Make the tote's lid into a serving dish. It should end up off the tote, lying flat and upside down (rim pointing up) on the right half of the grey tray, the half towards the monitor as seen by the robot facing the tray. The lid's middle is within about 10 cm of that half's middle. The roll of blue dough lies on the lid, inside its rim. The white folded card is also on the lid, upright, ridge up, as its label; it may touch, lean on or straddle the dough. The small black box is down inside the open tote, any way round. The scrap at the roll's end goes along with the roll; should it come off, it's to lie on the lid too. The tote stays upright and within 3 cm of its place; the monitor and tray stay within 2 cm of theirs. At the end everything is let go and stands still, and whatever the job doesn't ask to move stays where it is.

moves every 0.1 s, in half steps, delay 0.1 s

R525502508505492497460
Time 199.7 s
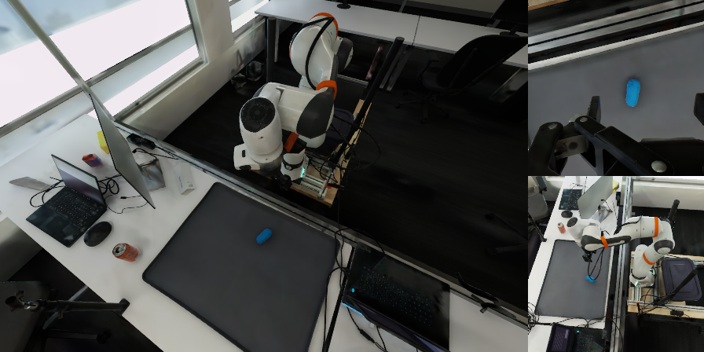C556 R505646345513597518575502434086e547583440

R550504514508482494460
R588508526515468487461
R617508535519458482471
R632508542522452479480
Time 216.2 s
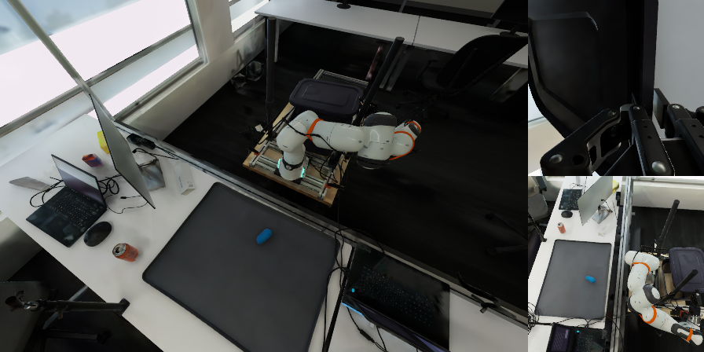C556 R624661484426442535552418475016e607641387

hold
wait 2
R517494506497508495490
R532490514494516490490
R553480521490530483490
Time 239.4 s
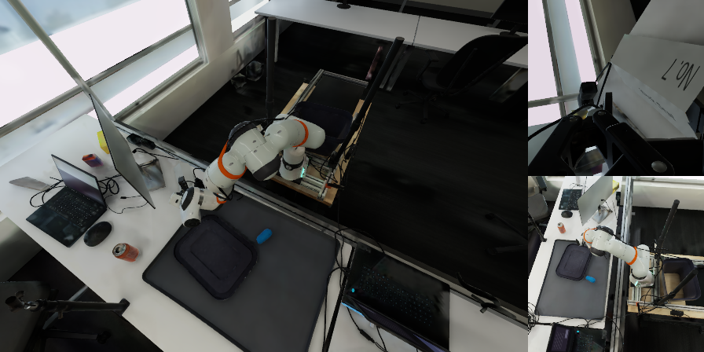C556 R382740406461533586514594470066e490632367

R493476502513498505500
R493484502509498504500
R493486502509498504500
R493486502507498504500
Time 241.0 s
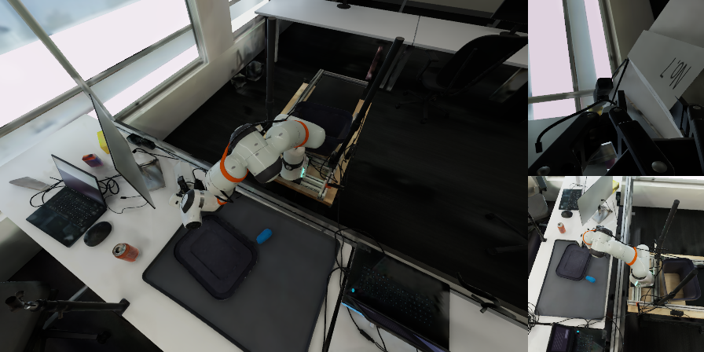C556 R381737406459527587512596476034e491633366

R500500500500500500466
R500500500500500500475
R500500500500500500484
R500500500500500500490
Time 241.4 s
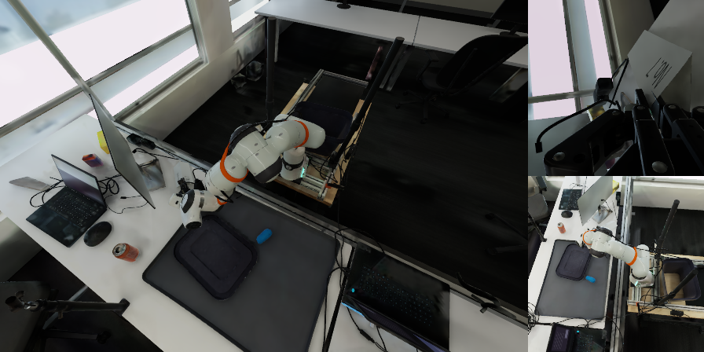C556 R381737406459527587512596476010e491633366

R500500500500500500490
R500500500500500500490
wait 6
R503494497
R504488493
R504476493502500500490
R506464491503500503490
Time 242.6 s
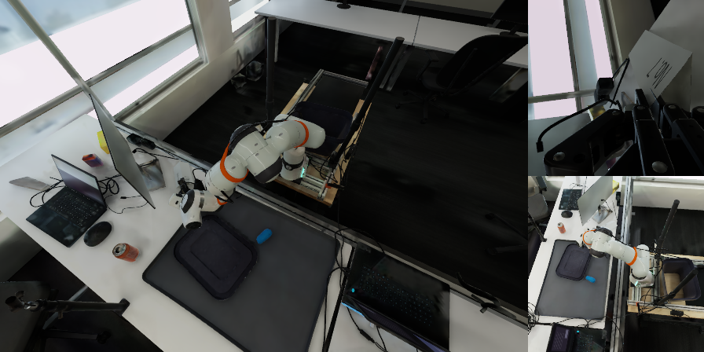C556 R381736405459525587511597477010e491633365

R513432491513498507490
R517404490520496511490
R546404456520486511490
R574416425514476510490
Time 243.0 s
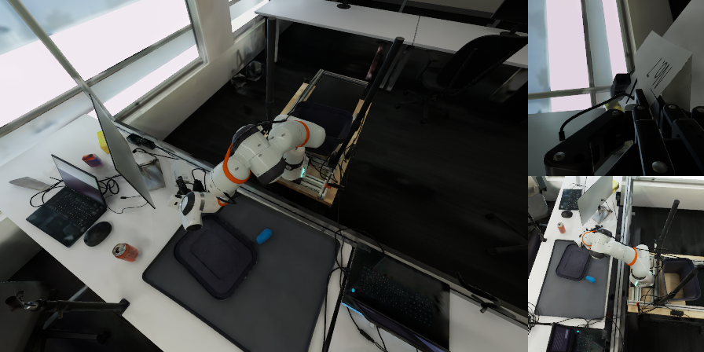C556 R382724401453513588506599488010e498630363

R600436401507468506490
R615446390503466503490
R619450391502464500490
R618454395500464498490
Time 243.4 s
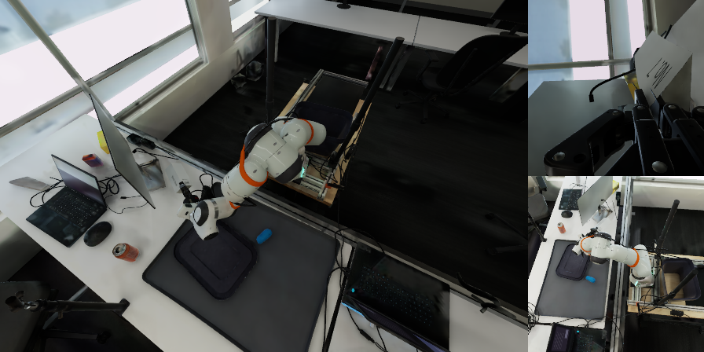C556 R395716381437506577502600494010e511623360

R615462398499462496490
R615468398499462496490
R614480396498458493490
R614490394498454493490
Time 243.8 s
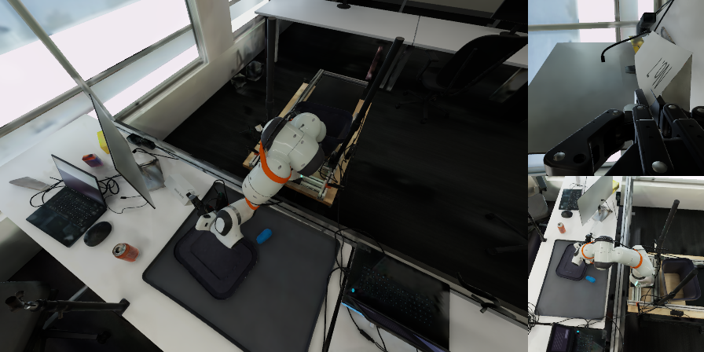C556 R410712361421504561502600497010e524615360

R612500396498452491490
R609508399498450491490
R607514400498448491490
R602518401500448492490
